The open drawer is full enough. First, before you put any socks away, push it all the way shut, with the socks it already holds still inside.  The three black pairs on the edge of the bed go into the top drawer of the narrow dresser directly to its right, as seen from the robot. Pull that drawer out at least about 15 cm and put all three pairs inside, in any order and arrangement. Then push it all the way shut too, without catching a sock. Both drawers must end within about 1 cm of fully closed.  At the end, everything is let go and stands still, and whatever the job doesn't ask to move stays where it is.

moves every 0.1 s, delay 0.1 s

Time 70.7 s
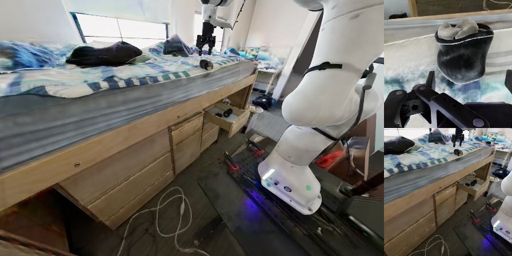C536 R520527477498600504426501432087e578465368

R504530502
R504526501
R504518500
R504512500
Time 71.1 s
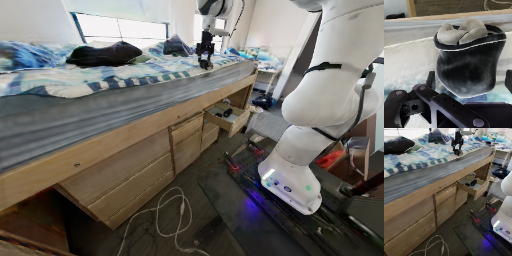C536 R520535478498600504426501432087e578466369

R504508500502502501460
R504506500502502501460
R504505500502502501460
R504504500502502501460
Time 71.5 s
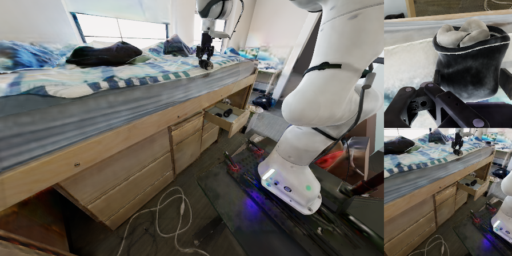C536 R520536478498600504426501432065e578466369

R504504500502502501460
R504504500502502501460
R504494498502502501460
R504484497501501500460
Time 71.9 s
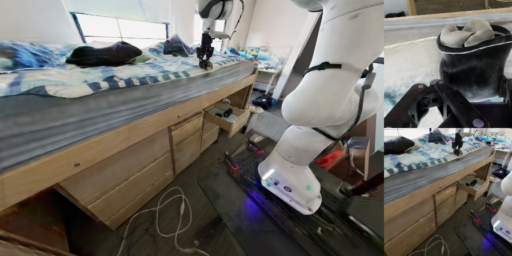C536 R520536479497600506426502433056e578465369

R504468496
R503453495
R502458495
R501470495
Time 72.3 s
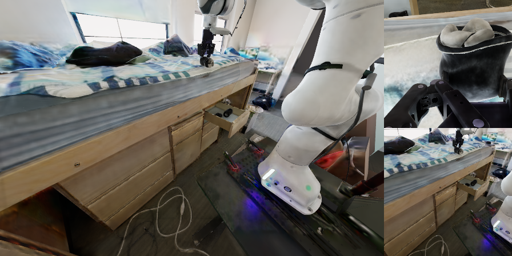C536 R521528479497600507426503433056e579464367

R499484496
R498493496
R498495497
R498495497
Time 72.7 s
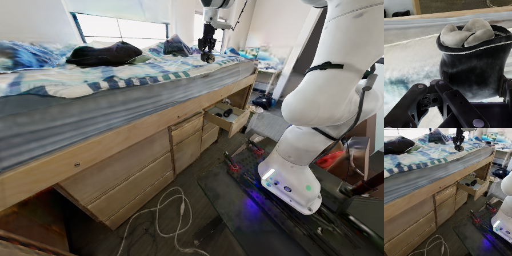C536 R522525478497600507426503433056e579464366

R497495498
R496496500
R496498501
R496500501
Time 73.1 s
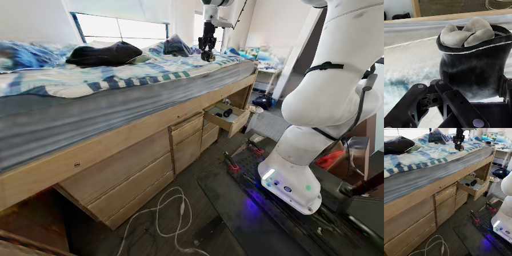C536 R521524477498600506426503433056e579464367

R498502501
R499502501
hold
hold
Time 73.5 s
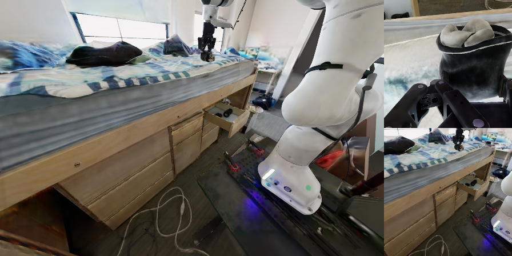C536 R521524478498600506426502433056e578464367

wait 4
R514500492
R527502486
R541503480
R538502480
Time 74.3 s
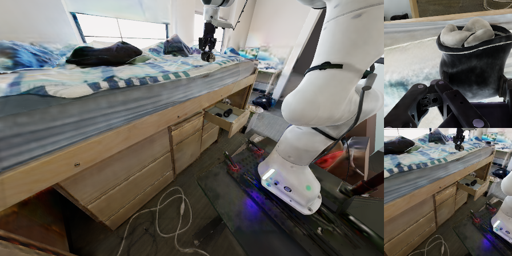C536 R524525477497600504425501434056e580463366

R541503478503499501490
R542505475503498501490
R547507472503498501490
R540506476503498500490
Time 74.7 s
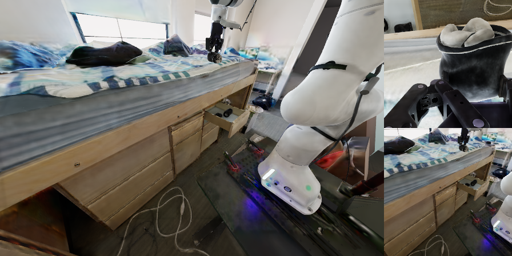C536 R535525472496600504425500434056e583459358

R541511478503498500490
R542517481503498500490
R545522482503497500490
R537518485503498500490
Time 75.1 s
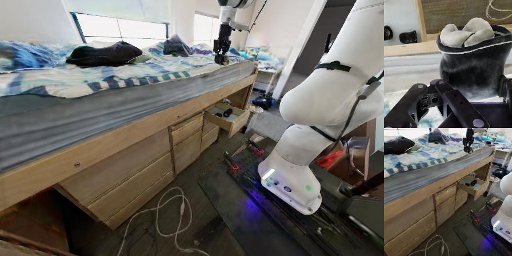C536 R546528468496600504425500434056e586456351

R533524491503498501490
R531529495504497501490
R532536499504497501490
R526529499503497501490
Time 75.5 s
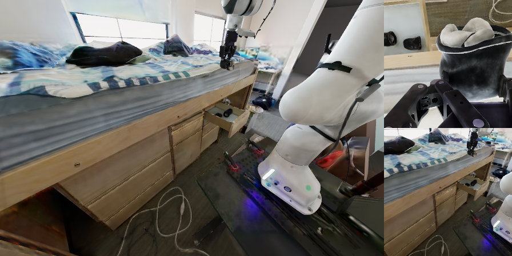C536 R554536468496600505426500433056e588455349

R523531502503498501490
R520533507503498501490
R520540511503497500490
R517534510503497500490
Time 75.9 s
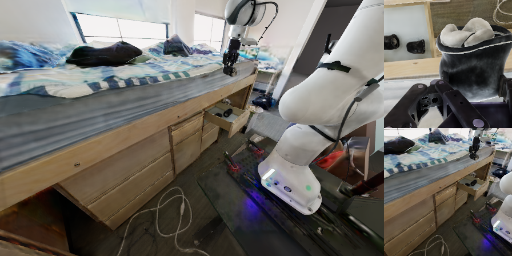C536 R560544469495600506426501433056e589455350

R517537512502497500490
R518538514503497500490
R520542516503497501490
R518534513503497500490
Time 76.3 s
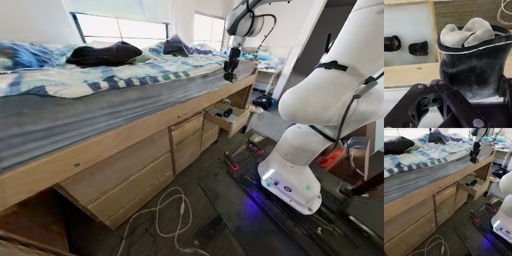C536 R564555473495600507426501433056e589457355

R518535513502497500490
R518536514502497500490
R520540516503497500490
R517533513503497500490
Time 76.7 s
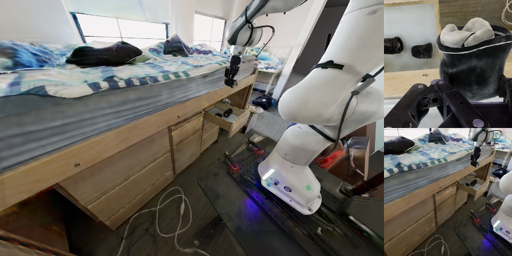C536 R569565477494600507426501432056e590459360

R517535514503497500490
R518537514503497500490
R519540516503497500490
R516533513502497500490
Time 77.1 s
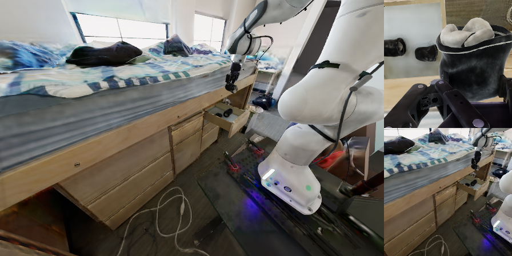C536 R573575481494599508427501432056e591462367

R517534515502497500490
R517535517503497500490
R519539521503497501490
R516531517503497501490e499516521
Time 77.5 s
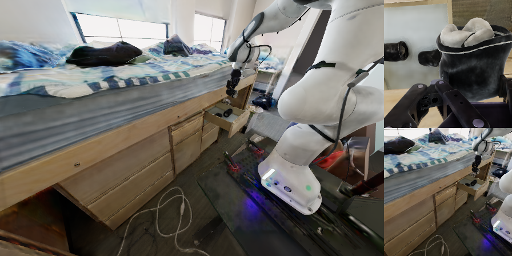C536 R578586484493599508427501432056e592466373

R516534519502497501490e500518523
R516535520503497500490
R516539522503497500490
R512532518503497500490
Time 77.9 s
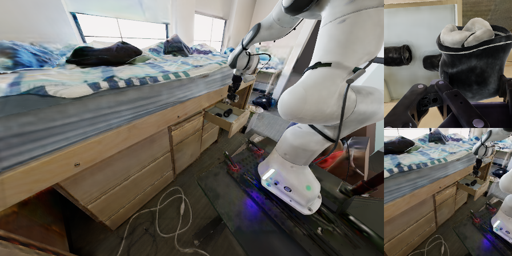C536 R583596488492599509427500431056e593472379

R513534519503497500490
R515535520503497500490
R518539522503497500490
R516531518503497500490
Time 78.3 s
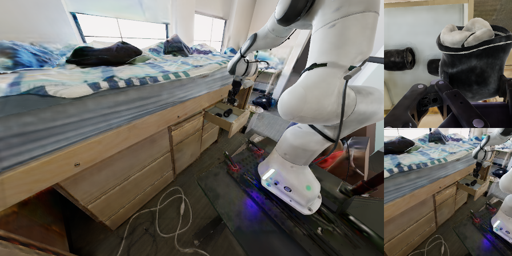C536 R586606492492599509428501431056e594478386

R517534519503497500490
R517536521503497501490
R518539523503497501490
R515532519503497501490
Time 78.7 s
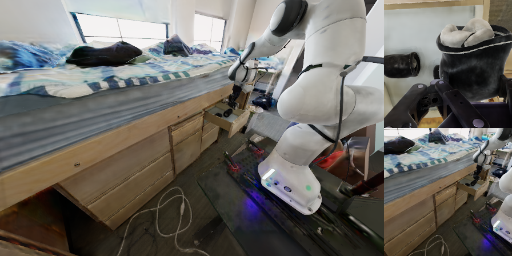C536 R591616496492599510428501430056e596485392

R514535520503497501490
R514537520503497501490
R514541522503497501490
R511533519503497501490
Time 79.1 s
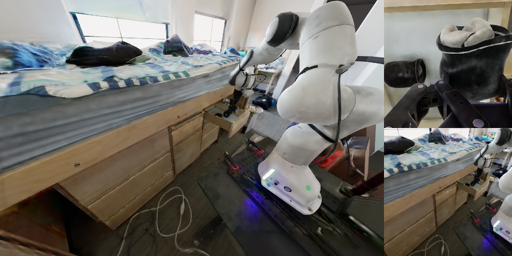C536 R595626499491599510429501430056e598493397

R508536518503497501490
R505539518503497501490
R504544518503497501490
R503536515504497501490
